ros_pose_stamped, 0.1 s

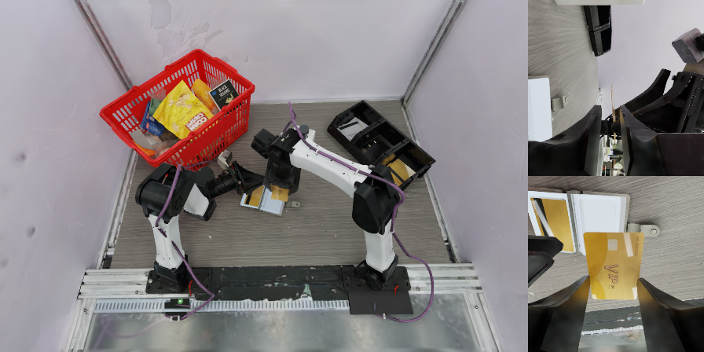R 259 -21 125, 21 -3 -98, -22 -97 -2, 53. L 307 43 110, 44 -90 -4, 1 -4 100, 20. Camera -171 10 952, 50 2 -86, -1 -100 -3
right_pose: {position: {x: 0.2595, y: -0.0211, z: 0.1246}, orientation: {x: 0.988, y: -0.113, z: 0.108, w: 0.003}}
right_gripper: {position: 0.0529}
left_pose: {position: {x: 0.3066, y: 0.0434, z: 0.1102}, orientation: {x: 0.702, y: 0.160, z: 0.159, w: 0.675}}
left_gripper: {position: 0.0197}

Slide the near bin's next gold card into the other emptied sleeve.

right_pose: {position: {x: 0.2610, y: -0.0137, z: 0.1287}, orientation: {x: 0.982, y: -0.134, z: 0.132, w: 0.017}}
right_gripper: {position: 0.0486}
left_gripper: {position: 0.0198}
